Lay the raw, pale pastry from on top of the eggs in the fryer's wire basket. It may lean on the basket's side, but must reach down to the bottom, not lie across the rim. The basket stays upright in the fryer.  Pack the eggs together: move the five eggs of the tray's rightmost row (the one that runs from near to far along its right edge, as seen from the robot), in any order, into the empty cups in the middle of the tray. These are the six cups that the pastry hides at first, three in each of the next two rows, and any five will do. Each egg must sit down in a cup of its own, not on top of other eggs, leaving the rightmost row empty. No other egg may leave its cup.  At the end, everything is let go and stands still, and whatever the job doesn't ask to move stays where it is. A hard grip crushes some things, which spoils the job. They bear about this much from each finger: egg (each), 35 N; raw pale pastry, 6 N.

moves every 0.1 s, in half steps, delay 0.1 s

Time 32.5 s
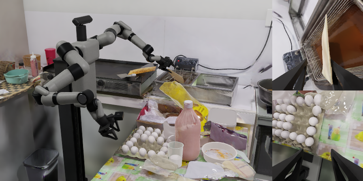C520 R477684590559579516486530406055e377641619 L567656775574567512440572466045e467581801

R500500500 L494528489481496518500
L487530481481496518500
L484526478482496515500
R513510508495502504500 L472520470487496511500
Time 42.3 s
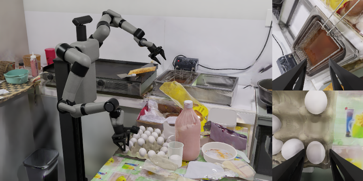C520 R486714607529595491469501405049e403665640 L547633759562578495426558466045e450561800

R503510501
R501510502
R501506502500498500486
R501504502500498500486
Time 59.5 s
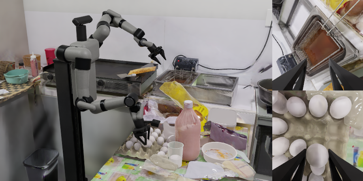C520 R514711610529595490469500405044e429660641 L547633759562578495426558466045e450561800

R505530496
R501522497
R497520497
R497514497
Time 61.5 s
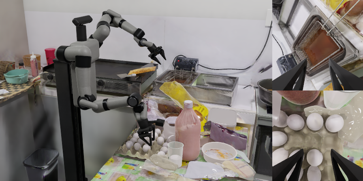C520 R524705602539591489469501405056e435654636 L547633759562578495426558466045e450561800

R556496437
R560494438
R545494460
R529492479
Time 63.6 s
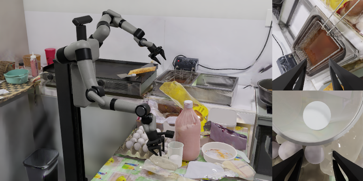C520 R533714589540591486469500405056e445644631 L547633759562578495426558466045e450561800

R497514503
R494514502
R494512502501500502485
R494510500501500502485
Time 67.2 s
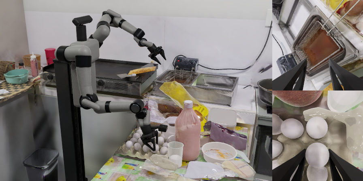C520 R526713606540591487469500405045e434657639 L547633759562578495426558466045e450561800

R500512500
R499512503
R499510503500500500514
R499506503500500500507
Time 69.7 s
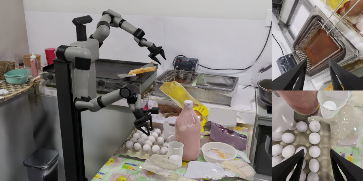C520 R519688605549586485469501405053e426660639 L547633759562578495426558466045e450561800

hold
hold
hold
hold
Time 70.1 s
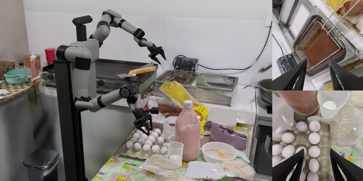C520 R519688605549586485469501405053e426660638 L547633759562578495426558466045e450561800

hold
hold
hold
hold
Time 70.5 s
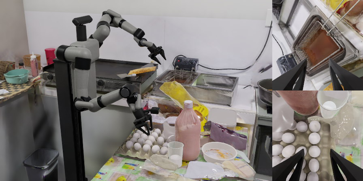C520 R519688605549586485469501405053e426660638 L547633759562578495426558466045e450561800

hold
hold
hold
hold
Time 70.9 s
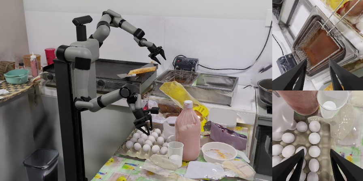C520 R519688605549586485469501405053e426660638 L547633759562578495426558466045e450561800

done
